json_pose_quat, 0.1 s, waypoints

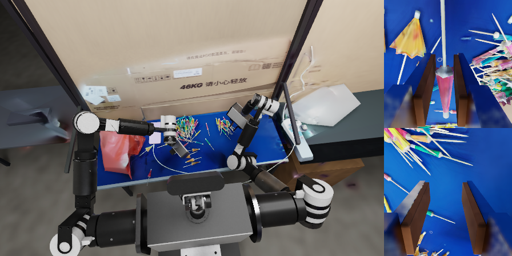R 503 -263 121, 11 22 -97, -76 -62 -22, 24. L 424 41 89, 33 -13 -93, 81 56 21, 13. Camera -160 13 1218, 53 -3 -85, -11 -99 -3
{"right": {"position": [0.503, -0.263, 0.121], "rotation": [0.122, -0.899, 0.420, -0.002], "gripper": 0.024}, "left": {"position": [0.424, 0.041, 0.089], "rotation": [0.180, 0.471, 0.863, 0.021], "gripper": 0.013}}

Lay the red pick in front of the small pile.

{"right": {"position": [0.496, -0.200, 0.125], "rotation": [0.111, -0.905, 0.412, -0.002], "gripper": 0.022}, "left": {"position": [0.446, 0.003, 0.087], "rotation": [0.185, 0.467, 0.864, 0.023], "gripper": 0.011}}
